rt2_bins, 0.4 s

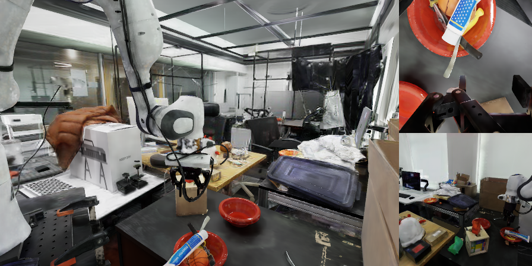R 501 -26 196, -2 2 -100, -74 68 3, 59. Camera 173 -567 551, 56 81 -20, 82 -57 -1

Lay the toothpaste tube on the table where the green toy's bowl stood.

0 96 80 108 126 126 66 86
